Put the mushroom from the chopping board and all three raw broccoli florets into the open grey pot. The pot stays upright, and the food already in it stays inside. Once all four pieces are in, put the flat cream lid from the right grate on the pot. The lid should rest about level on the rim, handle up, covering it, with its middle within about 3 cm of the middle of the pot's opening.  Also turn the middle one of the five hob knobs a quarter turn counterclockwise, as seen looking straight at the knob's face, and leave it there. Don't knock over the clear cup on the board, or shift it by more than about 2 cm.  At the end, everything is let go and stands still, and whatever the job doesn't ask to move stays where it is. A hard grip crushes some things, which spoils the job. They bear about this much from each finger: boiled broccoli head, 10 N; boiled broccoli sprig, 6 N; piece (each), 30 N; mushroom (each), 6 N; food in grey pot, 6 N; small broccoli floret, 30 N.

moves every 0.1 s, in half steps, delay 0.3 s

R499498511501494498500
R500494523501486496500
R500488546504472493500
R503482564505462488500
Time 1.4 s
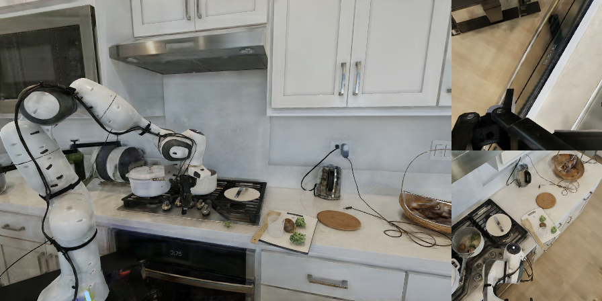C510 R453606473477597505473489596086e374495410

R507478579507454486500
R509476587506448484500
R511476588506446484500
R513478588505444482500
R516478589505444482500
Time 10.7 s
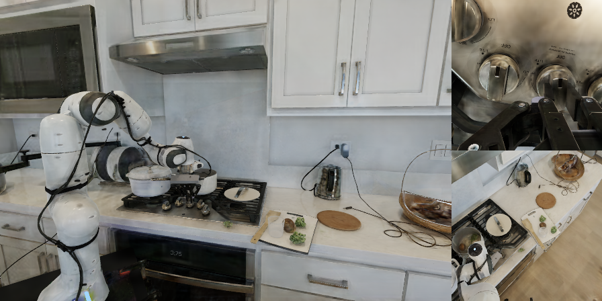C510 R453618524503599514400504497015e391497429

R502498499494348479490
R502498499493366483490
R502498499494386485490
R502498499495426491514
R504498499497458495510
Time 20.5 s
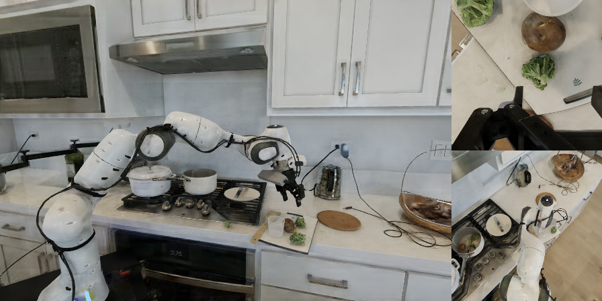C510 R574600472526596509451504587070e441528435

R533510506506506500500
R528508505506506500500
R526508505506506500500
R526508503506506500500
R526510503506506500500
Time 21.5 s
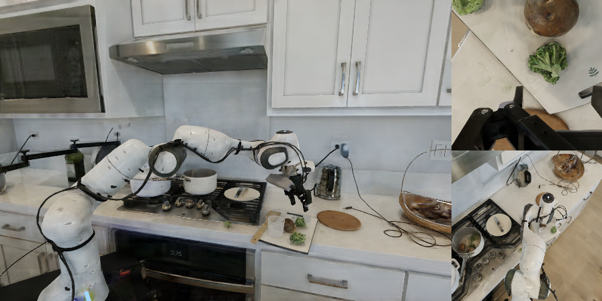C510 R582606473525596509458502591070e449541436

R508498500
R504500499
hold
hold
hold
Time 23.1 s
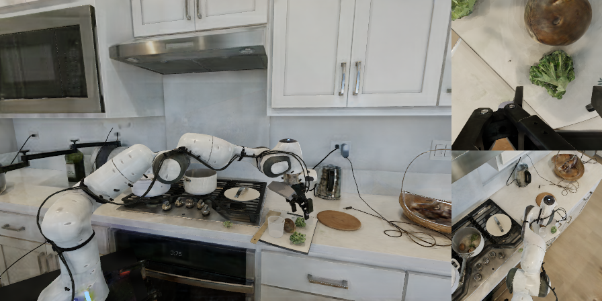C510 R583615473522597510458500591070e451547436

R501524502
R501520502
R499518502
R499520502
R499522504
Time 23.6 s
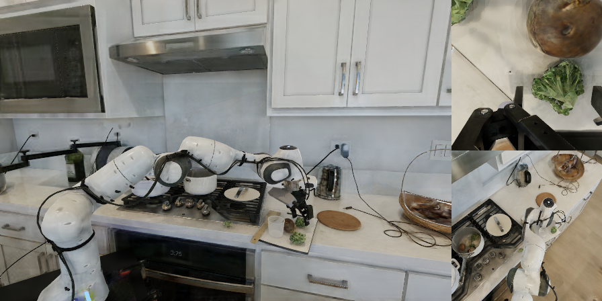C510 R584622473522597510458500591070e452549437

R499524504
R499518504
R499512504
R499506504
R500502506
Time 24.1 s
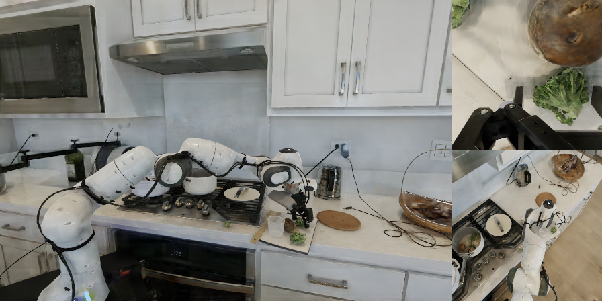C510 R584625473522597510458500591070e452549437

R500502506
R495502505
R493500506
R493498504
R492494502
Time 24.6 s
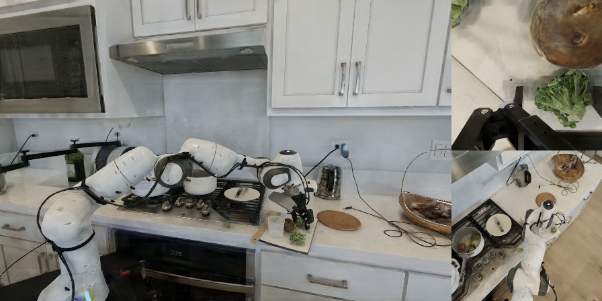C510 R584626473524597510458501591070e452550437

R494492500
R496494499
hold
hold
hold
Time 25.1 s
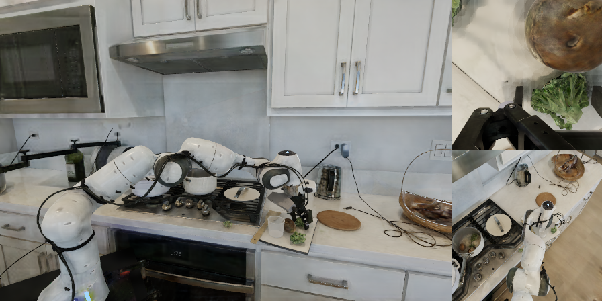C510 R583625474524596511458500591070e452548437

hold
hold
hold
hold
hold
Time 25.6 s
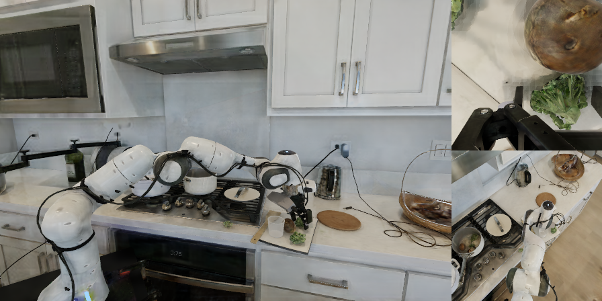C510 R583626474523597511458500591070e451548437

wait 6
R502500499498500501460
R502502499498500501460
R502502499498500501460
R504502499498500501460
R504502499498500501460
R502502499498502501460
R501502498498502501460
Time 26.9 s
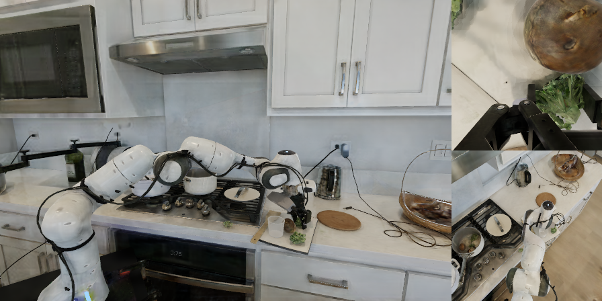C510 R583625474524597511458500591044e452548437

R499502498499502502460
hold
hold
R499480496500502500490
R499458496
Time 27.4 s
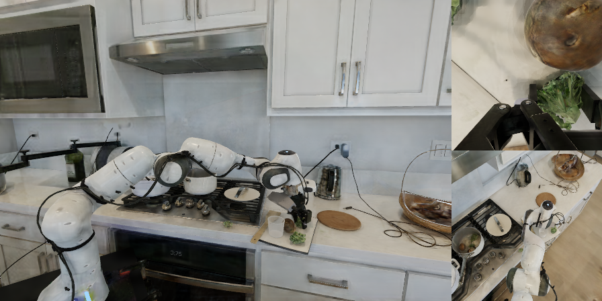C510 R584626474524597511457500590044e452549437

R497416497501502496490
R493380498503502495490
R470356510503502495490
R449346524503500495490
R425378537502494499490
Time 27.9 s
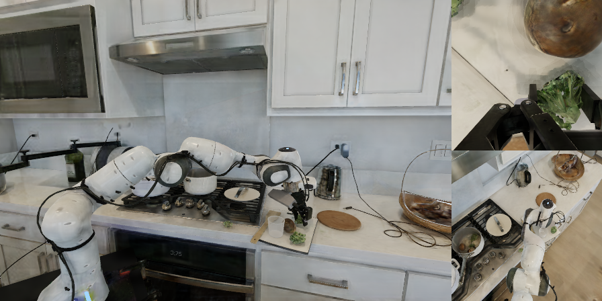C510 R585619474525596511457501590044e451546437

R407416546501490502490
R397448546499488504490
R411474530499490504490
R411484530499488504490
R408484535501486502490
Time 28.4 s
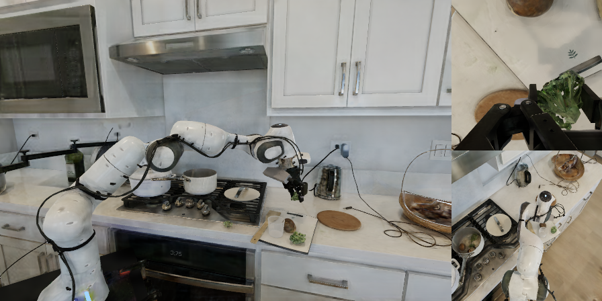C510 R578596482528595513453501588044e444534438

R402482543500482500490
R415484537502484499490
R411482538502482499490
R409482539501480498490
R402480545501480498490
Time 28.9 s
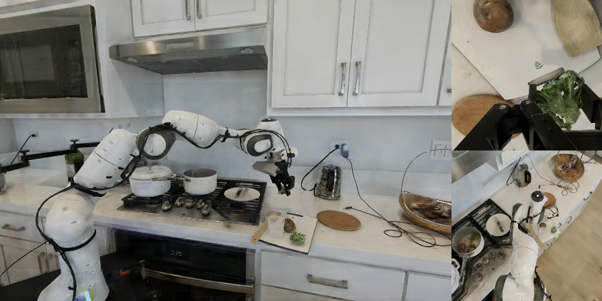C510 R567593489525596514448501586044e437526439

R414482536501482498490
R411482538501482498490
R409482539501480498490
R404480544501478498490
R416484535501482498490
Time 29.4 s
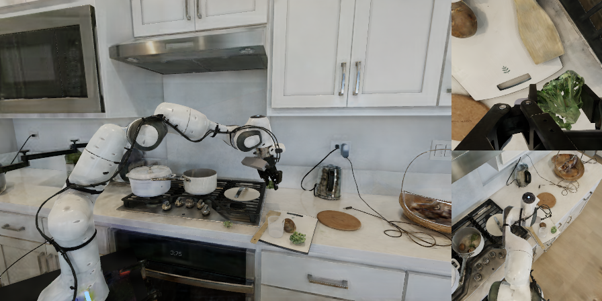C510 R554590499523596516441501581044e429518439

R414482536501482498490
R411482538501480498490
R404482544501478496490
R418484534501482496490
R416484535503482495490
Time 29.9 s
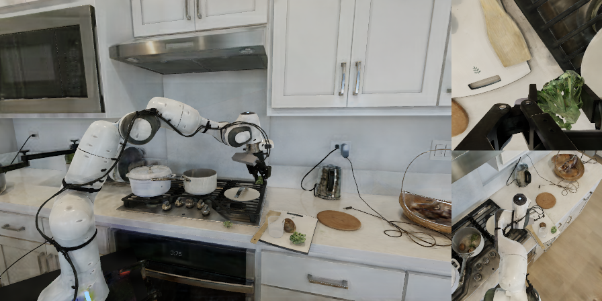C510 R542587508520596518434500575044e423513439

R412484536503482497490
R406482542501480498490
R420486532501482498490
R416484535501482496490
R412484536501480498490
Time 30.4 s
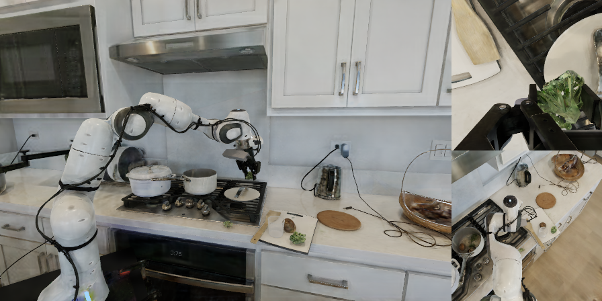C510 R530583517519596519428500569044e417509439

R405482540501478498490
R417486531501482498490
R415486531501482498490
R411488532499480498490
R405486538499480498490
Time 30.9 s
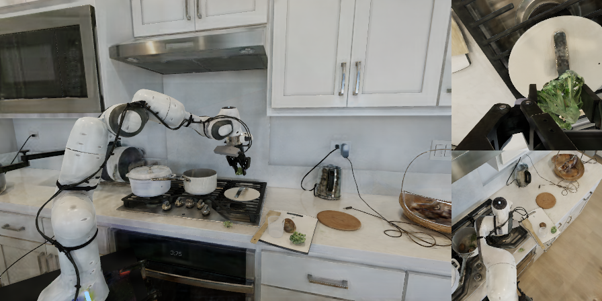C510 R519581526517596521422500563044e412506438

R417490529499482498490
R415490531499482498490
R413492532499482498490
R407492538500480500490
R418494526498482501490
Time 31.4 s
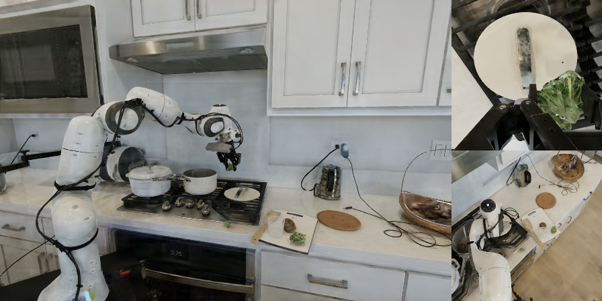C510 R506578536516596523417500555044e408505439

R417494529498482501490
R413494532498482499490
R407494540499480498490
R419496528499482498490
R419498530498484501490
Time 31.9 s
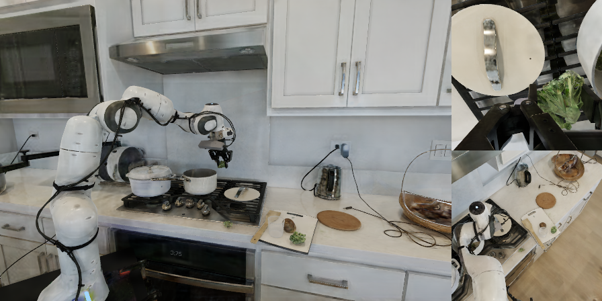C510 R495576545513596525412500548044e405504440

R417498531498482501490
R411498538498482501490
R423498531499484498490
R428498532499484498490
R435500528499486498490
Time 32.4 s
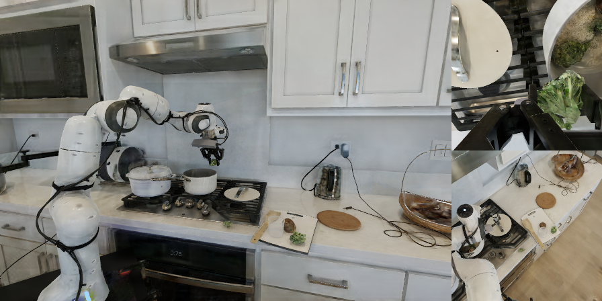C510 R482575554510596526408499539044e403504441

R439500529499488498490
R445500525500488500490
R452500523500490500490
R467502515500492500490
R471502514500494500490
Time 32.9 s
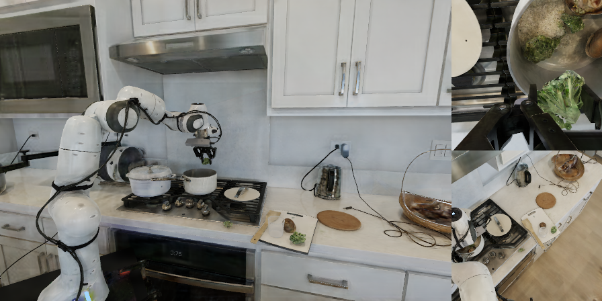C510 R473575561509596526405500532044e401504442

R475502513498494501490
R473502514498494501490
R471502516500494500490
R471502516500494500490
R471502514500494500490
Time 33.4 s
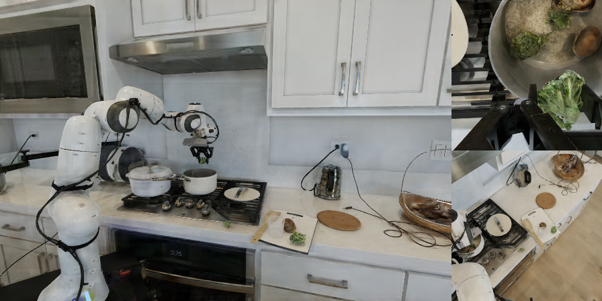C510 R468575564508596526404500530044e401504443

R474502511
R479502508
R485502504
R486500504
R486500504
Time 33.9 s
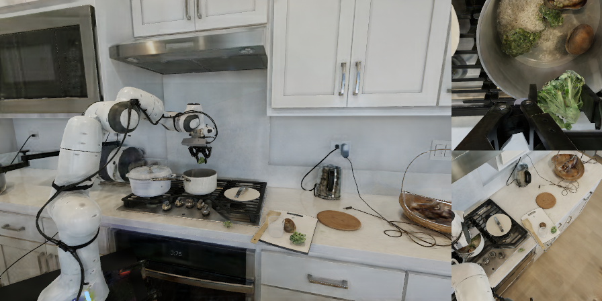C510 R466575566507596526404500528044e401504444

R486500502
R488502501
R492502500
R495502497
R497502497
R497502497
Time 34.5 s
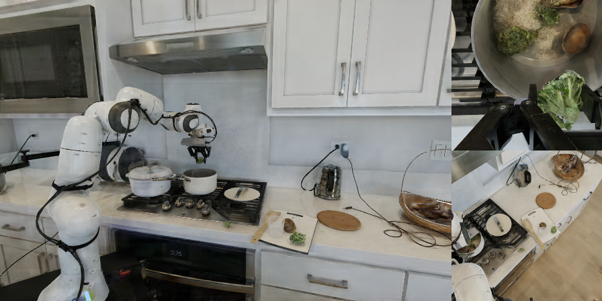C510 R464575567507596527404500526044e401504444

R499502496
R499502496
R499502496
R499502496
R499500496
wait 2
R499496498
R499496498
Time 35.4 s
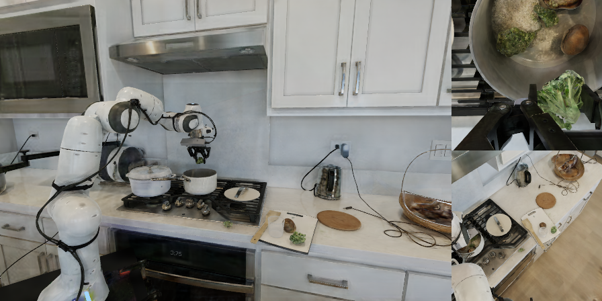C510 R464576567507596526404500526044e401504444

hold
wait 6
R503522505
R505542511
R508568521
R510588530
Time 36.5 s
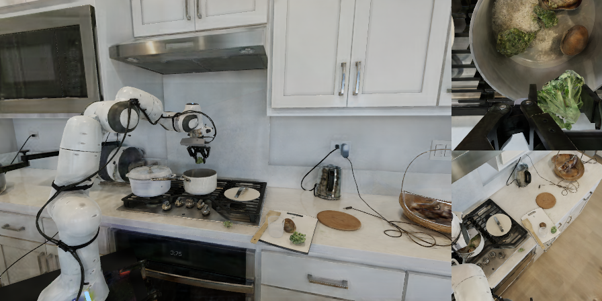C510 R464576566507596526404500526044e400504444

R512598536
R513602540
R511594541
R510580537
R509566535
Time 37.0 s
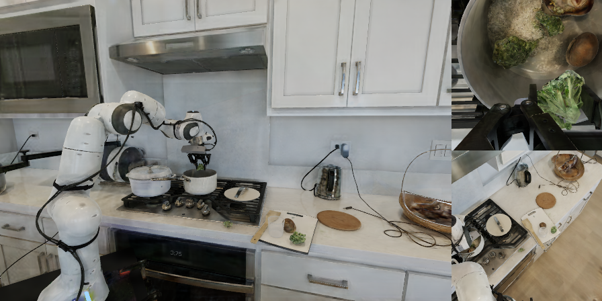C510 R464588568507596526403500526044e402506447

R510552530
R509544527
R509534525
R508528523
R508526523
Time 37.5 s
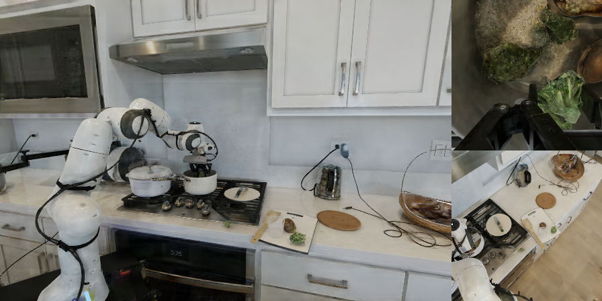C510 R465601571506596526403500525044e406510452

R508524523
R508526523
R510526522
R510524522
R510518520501502498514
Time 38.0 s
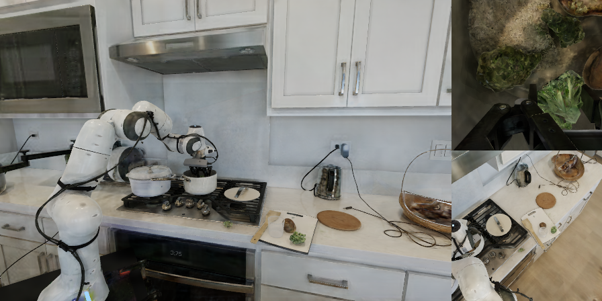C510 R465606573506596526403499525044e407511453

R509512518501502498510
R509508518501502498510
R509506518
R509506518
R509506518
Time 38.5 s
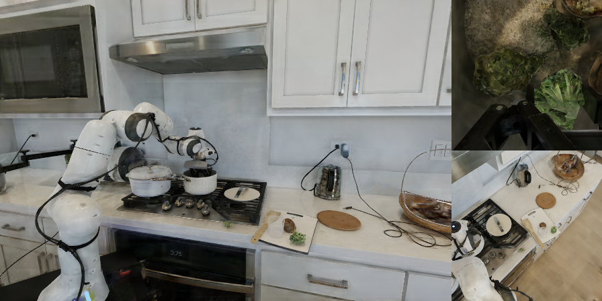C510 R465608573507596526403500525054e408512454

R509506516
R508506512
R506504509
R505500505
hold
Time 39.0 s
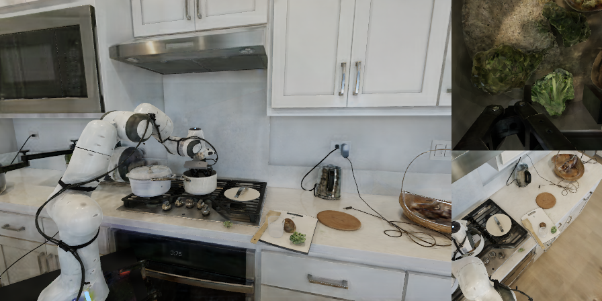C510 R466609575507596526403500526054e408513455

hold
hold
R497500497
R497500497
R497500497
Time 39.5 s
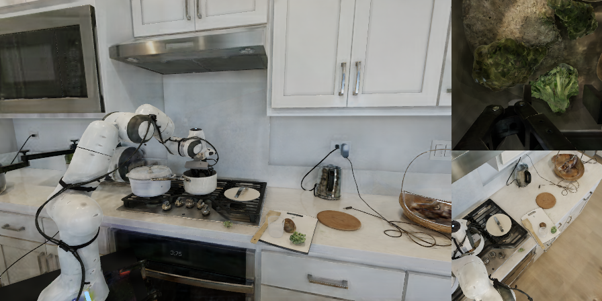C510 R467609576508596526403501526054e409514456

R497500497
R497500497
R497500497
R497500497
R498500494
R498500494
R498500494
R498500494
R498500494
R498500494
R499500496
R499500496
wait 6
R498478492
R497460488
R494422477
R492394469
R492370456
R492360448
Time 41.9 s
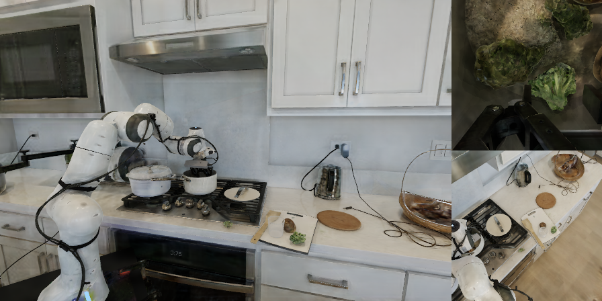C510 R466605574508596526403501526054e407512454

R504388439502504506515
R515420434502508508515
R527450431502510508513
R521480453502506508500
R526498451502508508500
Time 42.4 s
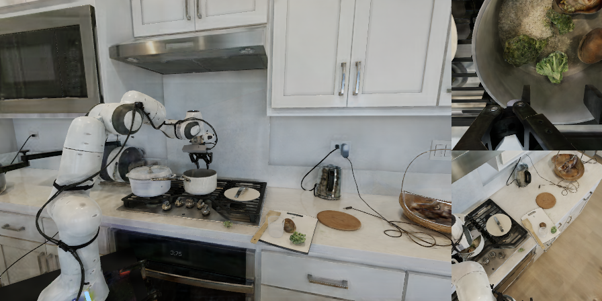C510 R468583565510596524404503529061e402505446

R530506449502512508500
R540510440500514508500
R531506452502512508500
R533504452502514508500
R535504451502516508500
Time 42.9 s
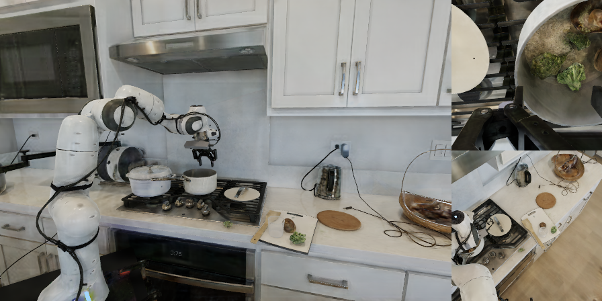C510 R475579553510597522407501537069e400502439

R543506443502518508500
R532506458504514507500
R534508456504516507500
R538510455504518507500
R546510446502520508500
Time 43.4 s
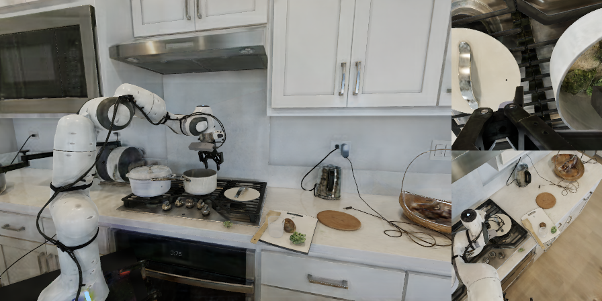C510 R484580541511598519411501546069e400501436

R535508462504514507500
R539508460504516507500
R540510458504516507500
R549512452502520508500
R538510465504516507500
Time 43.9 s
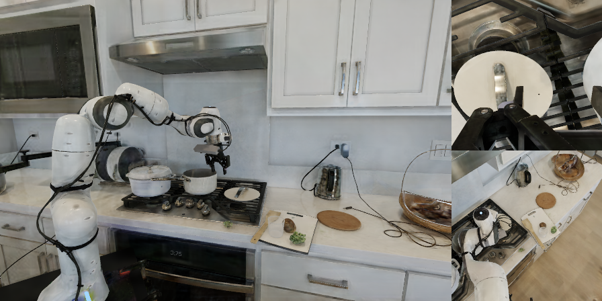C510 R493582529511598517417500556069e401501434

R542510464504516507500
R546514463502516508500
R555516456502520508500
R544516472504516507500
R550516472504516507500
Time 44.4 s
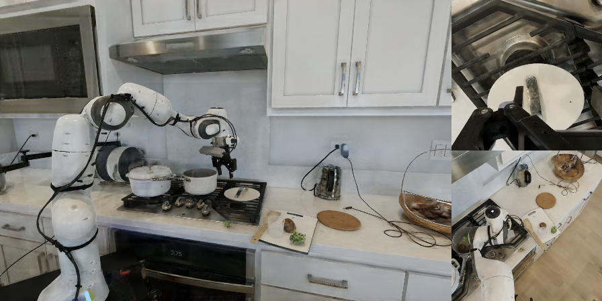C510 R502584517510598514424499565069e403501432

R556518470504516507500
R565518464502520508500
R556514479503516505500
R560512478503516505500
R564514475503516505500
